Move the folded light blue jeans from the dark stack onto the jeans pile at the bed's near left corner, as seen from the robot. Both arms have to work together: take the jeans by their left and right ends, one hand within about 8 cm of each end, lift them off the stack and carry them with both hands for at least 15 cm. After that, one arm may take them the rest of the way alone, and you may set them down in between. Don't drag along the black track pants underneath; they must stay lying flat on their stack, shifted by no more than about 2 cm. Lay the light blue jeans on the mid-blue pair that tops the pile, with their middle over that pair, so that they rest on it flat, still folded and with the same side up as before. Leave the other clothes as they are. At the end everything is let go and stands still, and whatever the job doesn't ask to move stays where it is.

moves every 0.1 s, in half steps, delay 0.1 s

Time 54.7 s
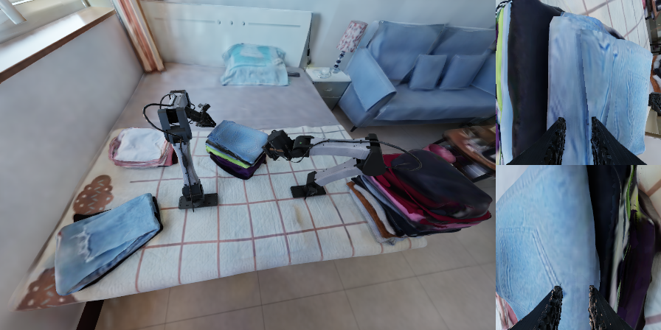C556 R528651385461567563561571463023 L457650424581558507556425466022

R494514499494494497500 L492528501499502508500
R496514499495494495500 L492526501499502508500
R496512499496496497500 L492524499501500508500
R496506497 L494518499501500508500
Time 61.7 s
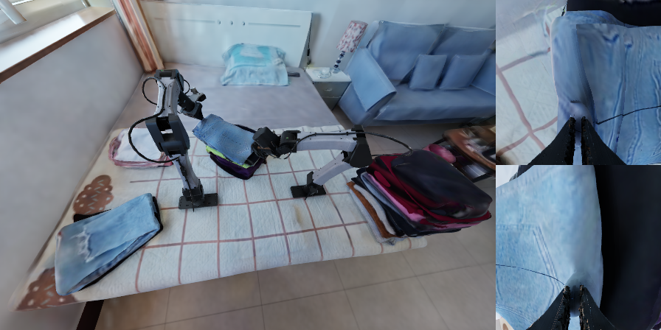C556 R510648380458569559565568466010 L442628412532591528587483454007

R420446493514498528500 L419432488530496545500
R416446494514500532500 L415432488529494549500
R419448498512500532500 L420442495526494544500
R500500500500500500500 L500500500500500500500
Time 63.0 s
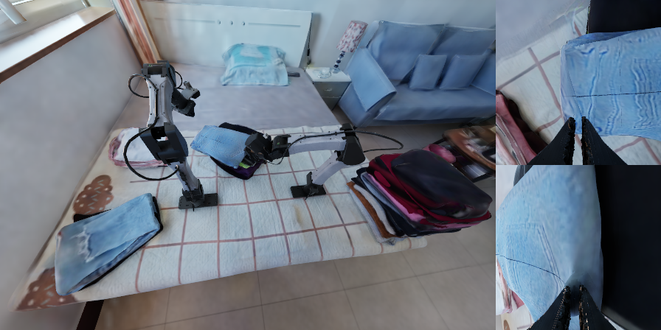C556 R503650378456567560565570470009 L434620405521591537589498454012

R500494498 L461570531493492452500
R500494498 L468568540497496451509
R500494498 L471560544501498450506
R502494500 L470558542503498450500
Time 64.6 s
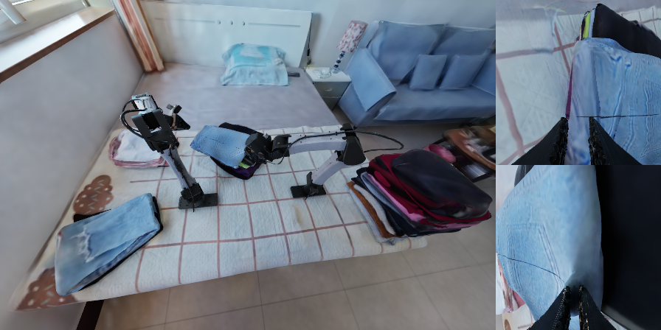C556 R503650378456566560565570470009 L421648414570564533572438468019

L487508506500498484500
L491502505502498488500
L493498503501498492500
L493498503501498492500
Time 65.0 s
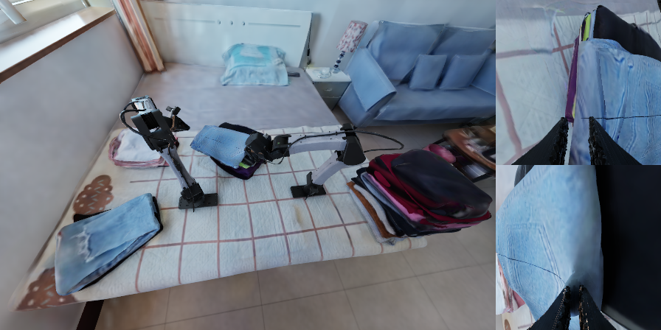C556 R503650378456567560565570470009 L420649414572561533570435469019

L493498503501498494500
L494498501499498494500
L494500501499498494500
L496502501
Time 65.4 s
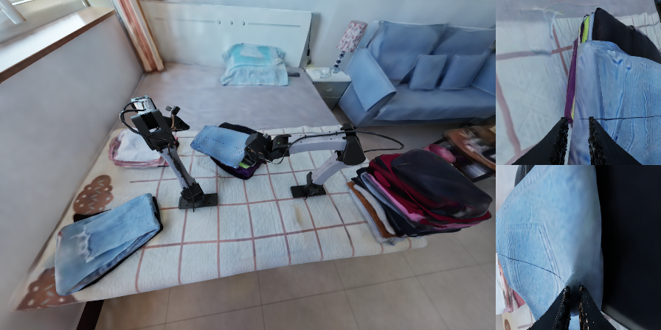C556 R503650378456567560565570470009 L420648414572560534569434469019

hold
hold
hold
hold
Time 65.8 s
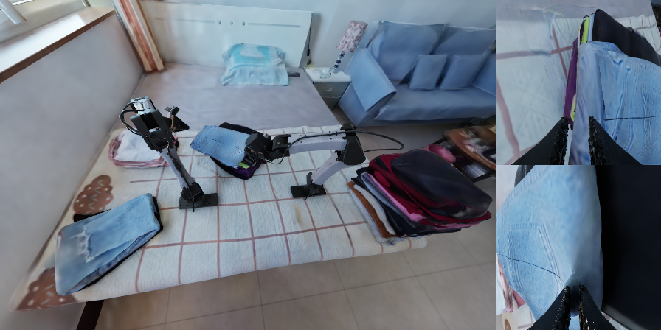C556 R503650378456567560565570470009 L420649414573559534568433470019

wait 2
L516514498496506499500
L531526498490510497500
L541534496488512496500
L537530495488510496500
L536530491488510496500
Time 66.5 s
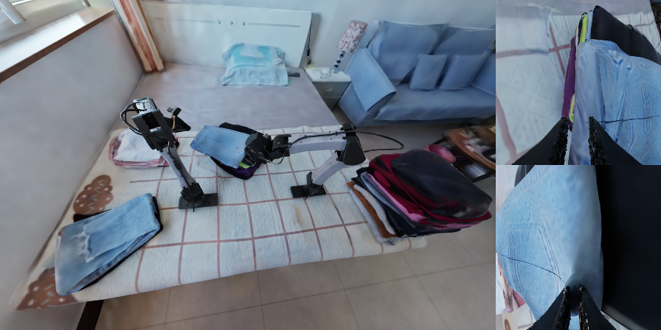C556 R503650378456567560565570470009 L423650415575558530566431469019

L530530490488508498500
L530534488486508496500
L530534488486508498500
L528534488486508498500
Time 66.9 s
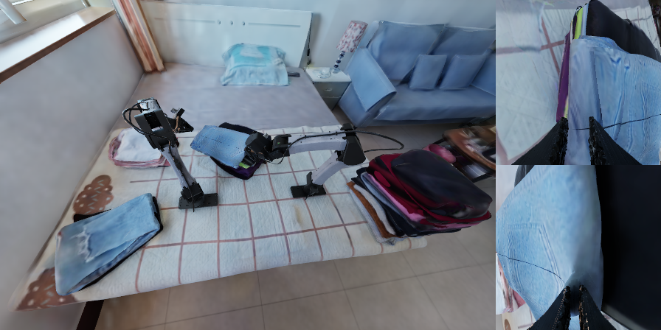C556 R503650378456567560565570470009 L426652415577558527564430468019

L526532488488508498500
L524532487486508498500
L524532487488508498500
L520528487488506500500
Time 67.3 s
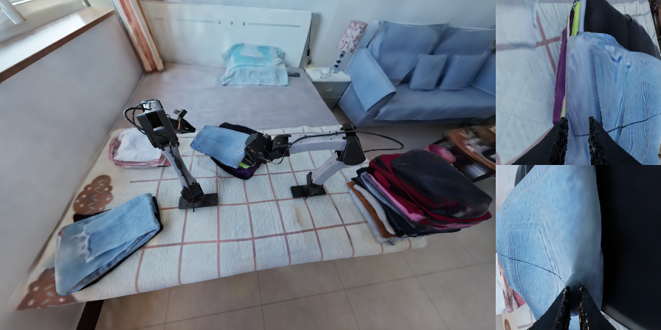C556 R503650378456567560565570470009 L428654415578557524562428468019

L516524486490506501500
L512520486492504501500
L510520487492504501500
L510520485492504501500
L510520487492504501500
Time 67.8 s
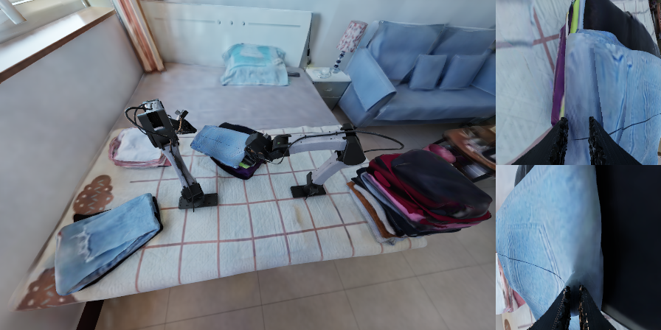C556 R503650378456567560565570470009 L429655415579557523562428469019

L510518489492504503500
L505512493495504503500
L503508496
L498506498
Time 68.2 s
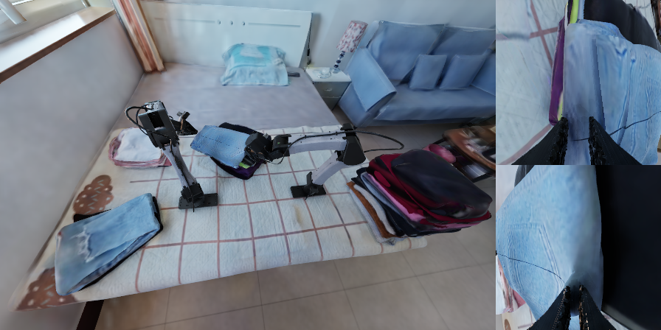C556 R503650378456567560565570470009 L430657413579558520561427470019

hold
hold
hold
hold
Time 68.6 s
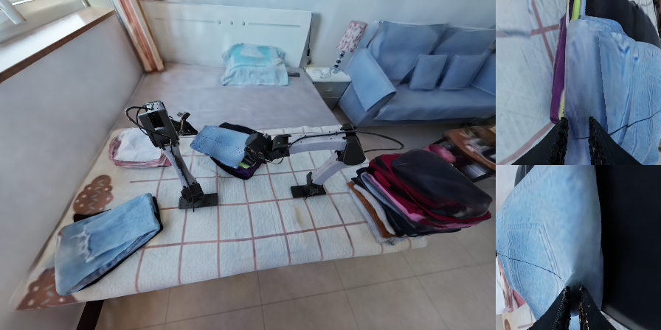C556 R503650378456567560565570470009 L430657413579559519562427470019

L504506499
L511510495
L510512497
L515508496
L519504495
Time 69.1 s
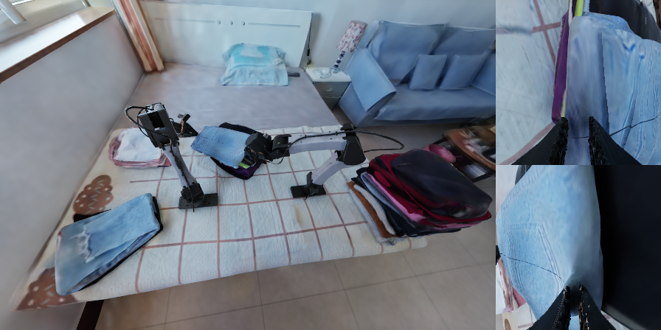C556 R503649378456567560565570470009 L430660413579558520561426470019

L521504493
L525504494
L527506492
L527506492496504501495
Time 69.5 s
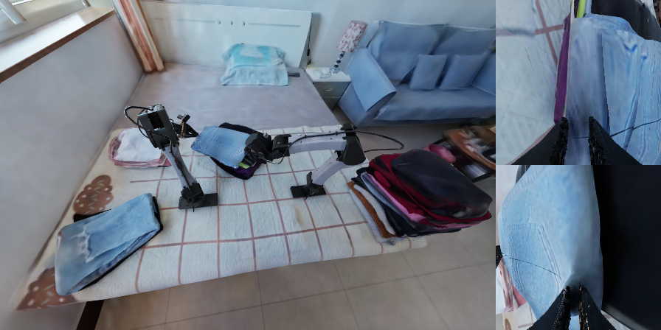C556 R503649378456567560565570470009 L430660413578558522562428470019

L527504492494504501495
L527504492494504501494
L525504492494506501495
L525504492496506501495
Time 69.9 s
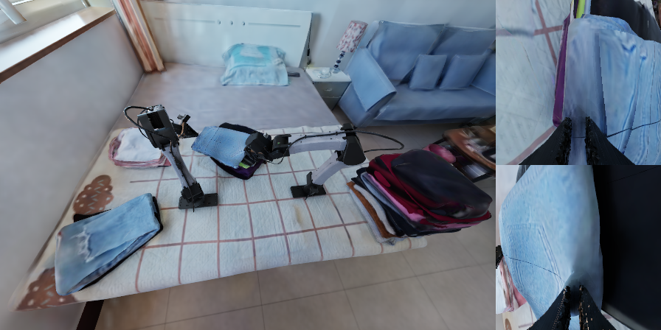C556 R503649378456567560565570470009 L431660413579557523562427470012

L525504492493506503495
L525504492494506501495
L525504492494506501495
L525502492494506501495
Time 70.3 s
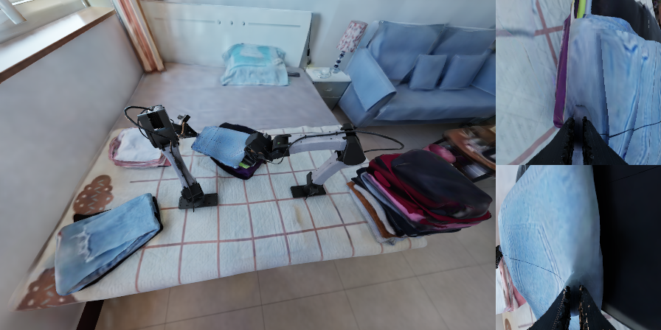C556 R503649378456567560565570470009 L431661413579557523562427470009

L525502492494506501495
L525502492494506501507
L525502492494506501500
L525502492494506501500
L523502491494506501500
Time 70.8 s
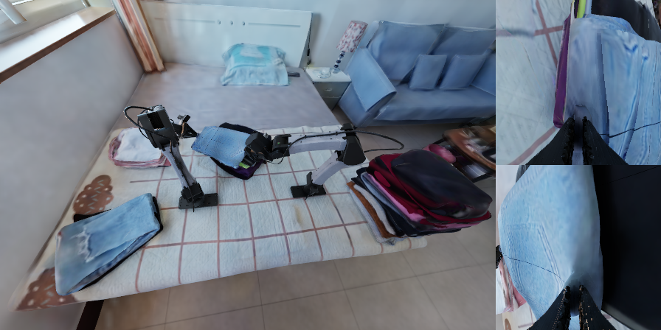C556 R503649378456567560565570470009 L431661413579557523562427470009

L525502492494506501500
L523502491494506501500
L525502492494506501500
L525502492494506501500
L523502491494506501504
L525502492494506501500
L525502492494506501500
L523502491494506501500
L523502491494506501500
R498492502498500502500 L517474494498506512500
R496482501496498501500 L511444495503506523500
R492474501495496503500 L504418499508506531500
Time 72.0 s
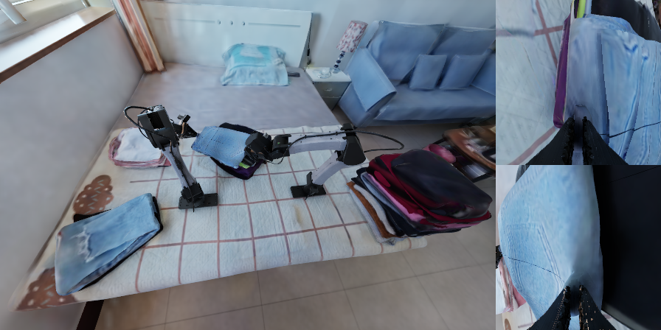C556 R503649378456567560565570470009 L431660413578558523563428470009

R492474501495496503500 L504420499508504529500
R490468501495496505500 L505402497512502532500
R488460502495496505500 L507388495515500535500
R488456500497496506500 L509386493517500535500
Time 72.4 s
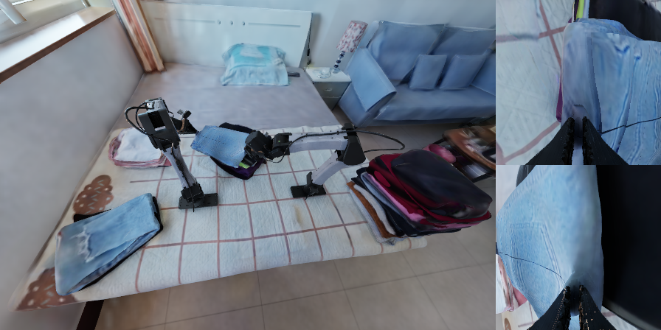C556 R503647378456568559566569469009 L430653413569569522572439467009

R488454500497496506500 L509380493521500535500
R490456503499496506500 L507382493523498534500
R487454504499498508500 L503386496524498532500
R485456504501498510500 L502394498527498526500
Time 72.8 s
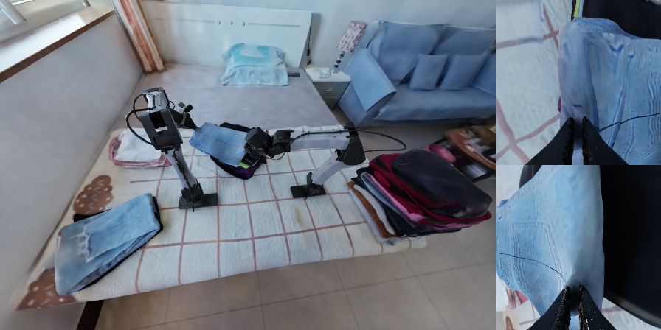C556 R503644378457569558566568469009 L432644412558579523580452464009

R485460504501498510500 L502400500527498524500
R486464502501498510500 L502406498525498522500
R485464504503498510500 L504408501525498522500
R485464504502498512500 L502408500527498520500
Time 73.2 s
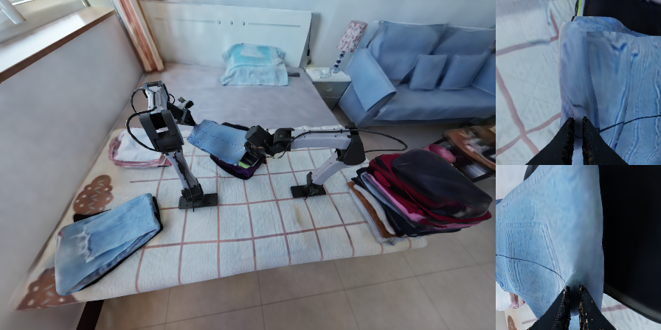C556 R503642378456569558566568469009 L432639412551583524584460463009

R485464504502498512500 L502408500529498520500
R485464504502498512500 L502408502530500518500
R485462504502498512500 L504408503530500518500
R485460504502498512500 L504410503530500518500
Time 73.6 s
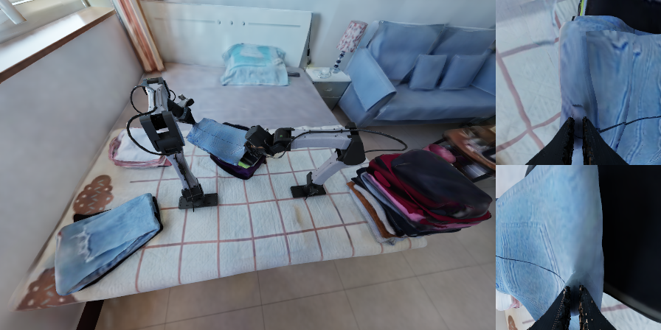C556 R503642378456569558566568469009 L432636412546585525586465462009

R485460504502498514500 L502416502528500516500
R485460504502498512500 L502420502529500512500
R485462504502498512500 L501424504527500510500
R485462504502498512500 L501428504527500510500
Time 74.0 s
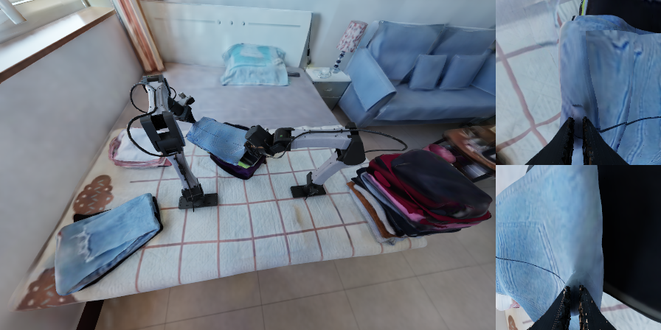C556 R503642378456569558566568469009 L432635412544586526586468462009

R485462504502498512500 L501426504527500510500
R487464504502498512500 L501426504527500508500
R490472503503498510500 L504432503525500506500
R492482501501498508500 L504450503520500503500
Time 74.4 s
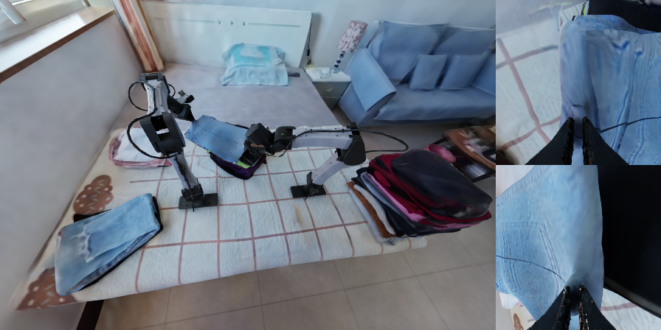C556 R502638379454567559564571470009 L432629412540586531588474459009

R490492499501498506500 L503476505512500500500
R490498499 L503498508
R490498501 L501506510
R492498499 L501506510
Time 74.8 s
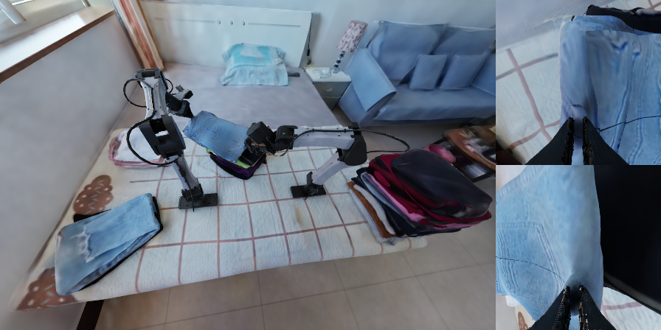C556 R502637379453566559563572470009 L432625411539585535588477458009

R492500499 L501506510
R494500499 L501506508
R494500499 L501506508
R496502499 L503506508
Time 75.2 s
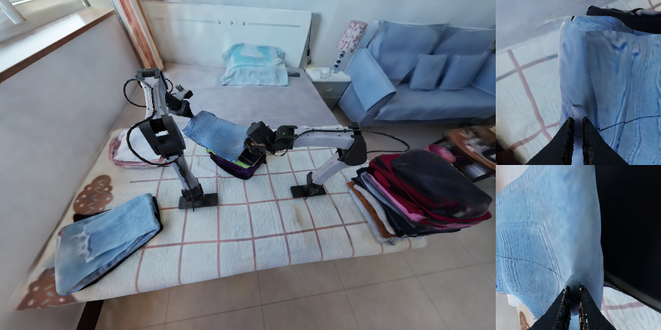C556 R501637379452565559562572470009 L432625411539585536588478458009

R496504497 L503506505
R498504498 L504508503
R498506498 L502508500
R500506498 L502506498
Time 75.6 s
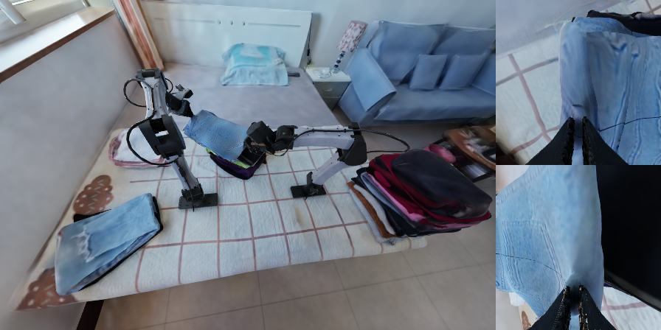C556 R501637379452565559562573470009 L432625412539584537588478457009

R500506498 L502506498
R500506500 L502506498
R500506500 L500506498
R500504500 L500506498
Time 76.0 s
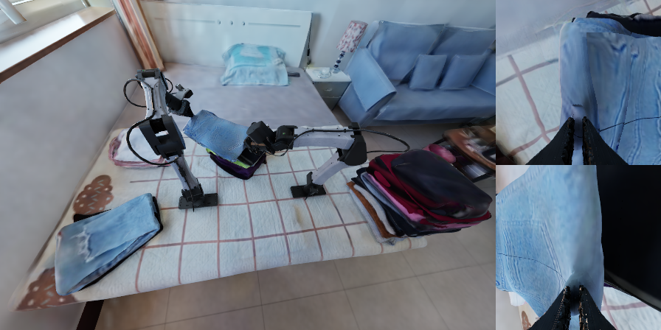C556 R501637379452565559562573470009 L432625413540584537587477457009

R500504498 L501506496
L501504496
R500504498 L501502496
L501500496
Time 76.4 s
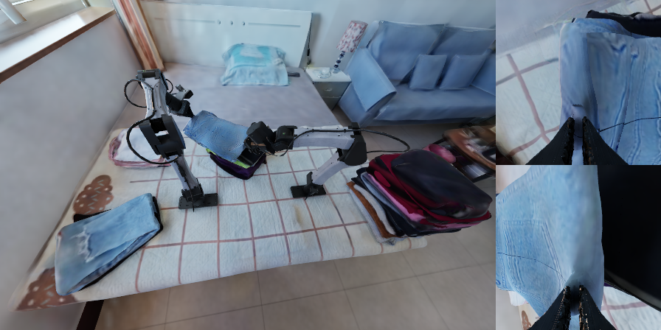C556 R501637379452565559562573470009 L432625413540584536587477458009

L501500496
R490502499500500502500 L493482491502498512500
R480502495501500504500 L484462486509498523500
R461502490503500508500 L467438475515498537500
R445506488506500511500 L455414465521498550500
R449508489505500509500 L458414466522498546500
R439508485506500511500 L454406455523498548500
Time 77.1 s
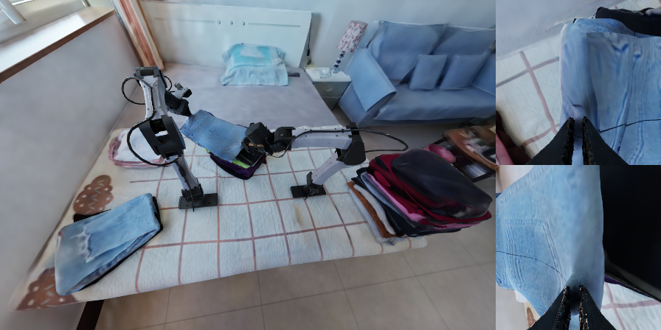C556 R496638378448562559559575472009 L428621411530587540590488458009

R434502484506502513500 L446406452521498550500
R436498485506502513500 L448416454519498547500
R427496485508502515500 L445412450521498552500
R421490485509500520500 L439408447524498556500
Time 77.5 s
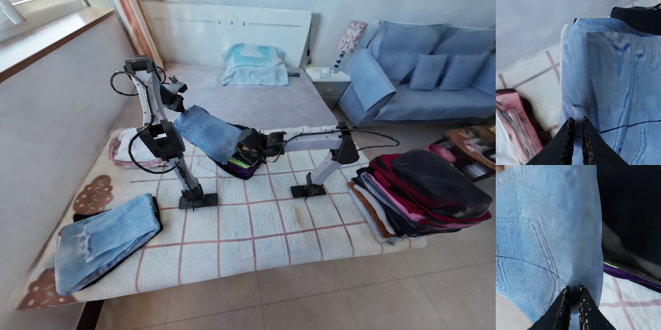C556 R488641375445559559557578474009 L423613407518588545591503459009

R429488488510502518500 L446414454523500552500
R423490487511502520500 L445406450524500556500
R417492488511504522500 L441402449523498562500
R430490492511504520500 L448414456520498555500
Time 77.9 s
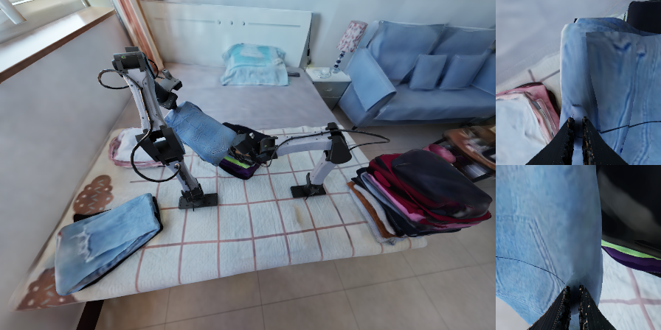C556 R478642373440553559551583477009 L418604402504586552589520459009

R424492493511504522500 L447406450522496560500
R418492494513504524500 L447398446523496564500
R432490498511504520500 L452408453522496558500
R423490499513504522500 L453398449523496562500
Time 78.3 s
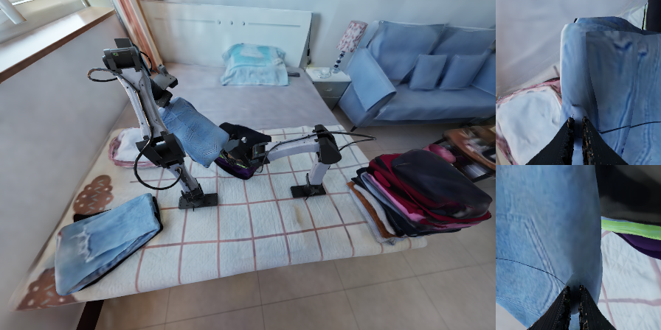C556 R467646370435547560544588480009 L414597396491582557585536461009

R419486500515504524500 L453392449525496566500
R429482502513506522500 L453402459523494562500
R423484503513506524500 L456398455525494564500
R419484504514506526500 L456392453527492568500
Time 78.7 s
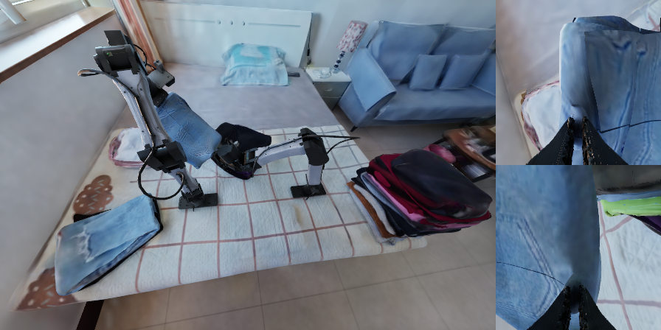C556 R458648369431539560537591482009 L412589391481576562578550463009

R428484506515506522500 L457400460525492564500
R424490505515506522500 L462404456523490566500
R421492505513506522500 L462406458525488568500
R428492506513506520500 L463412464523488564500
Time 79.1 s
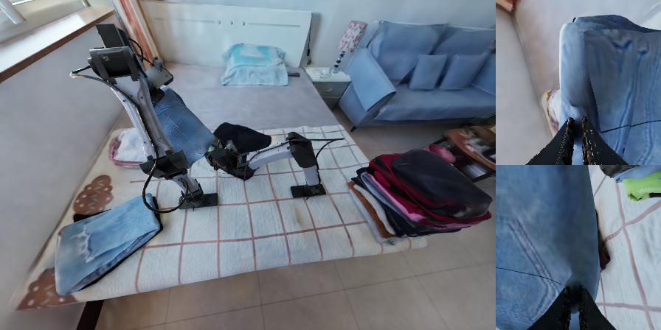C556 R446649370427530561527595486009 L411582386469567568568565467009

R424494507513504520500 L469410461523488566500
R422492507513504522500 L472406458525488568500
R426492508513506520500 L471410461525486566500
R422496509513504520500 L474414456527484565500
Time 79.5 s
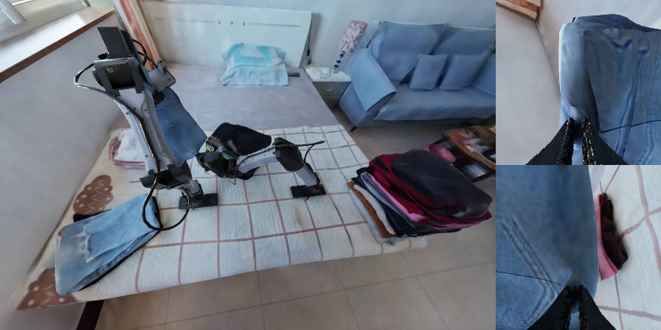C556 R434651370424520562518598489009 L413578381460557572555578469009

R420496511513504520500 L478414454529482567500
R426496510512504518500 L476416458529480563500
R454490508510504514532 L469418465525478550500
R481486507507504505532 L459418476525476540500
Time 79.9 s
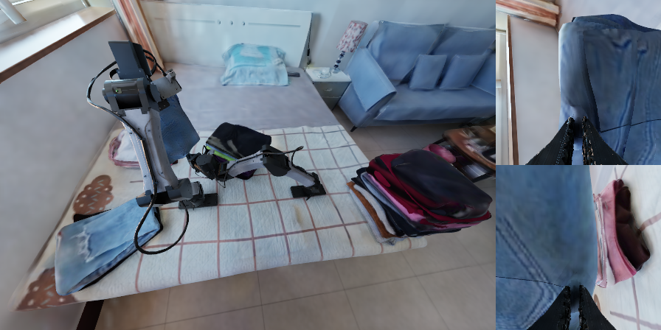C556 R423652370422510562508599493021 L417577377455547576540587470009

R493496505504506501519 L454416483525474534500
R499532506502506488500 L456410486530474531500
R501548504500506484500 L460406486534476529500
R499552506501504482500 L459406488534476529500
